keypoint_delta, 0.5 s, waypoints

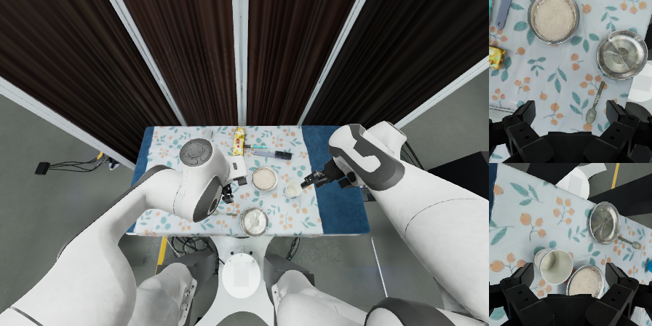R 268 690 189, -45 86 -25, -85 -49 -18, 85. L -58 650 180, 12 99 6, 22 3 -98, 85. Camera 881, 0 92 38, 100 0 0

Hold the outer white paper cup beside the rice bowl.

R539567543456463415469467536 L595536507520498508498499502
